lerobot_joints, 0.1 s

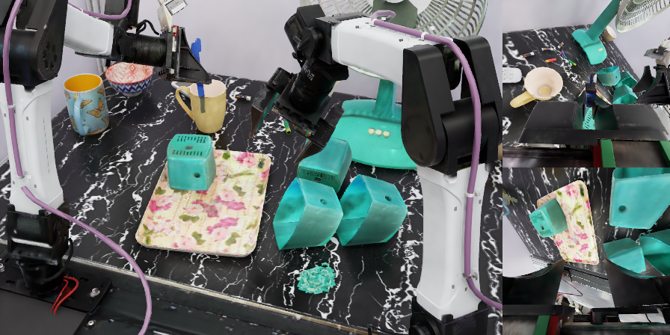R joints 40 107 94 -52 -7 49, 301 7 158, 26 37 -89, -7 -91 -40, 86. L joints 5 104 69 4 57 -6, 452 202 177, 53 -80 -27, -62 -59 51, 11. Camera -475 -183 714, 76 23 -61, 30 -95 0
{"right_j1.pos": 40.1, "right_j2.pos": 106.7, "right_j3.pos": 93.9, "right_j4.pos": -51.7, "right_j5.pos": -6.9, "right_j6.pos": 48.6, "right_grip.pos": 99, "left_j1.pos": 4.8, "left_j2.pos": 104.1, "left_j3.pos": 69.0, "left_j4.pos": 4.2, "left_j5.pos": 57.5, "left_j6.pos": -5.8, "left_grip.pos": 12}

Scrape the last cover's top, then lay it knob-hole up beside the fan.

{"right_j1.pos": 47.2, "right_j2.pos": 108.0, "right_j3.pos": 93.3, "right_j4.pos": -38.9, "right_j5.pos": 4.1, "right_j6.pos": 44.2, "right_grip.pos": 100, "left_j1.pos": 4.8, "left_j2.pos": 104.1, "left_j3.pos": 69.0, "left_j4.pos": 4.2, "left_j5.pos": 57.5, "left_j6.pos": -5.8, "left_grip.pos": 0}
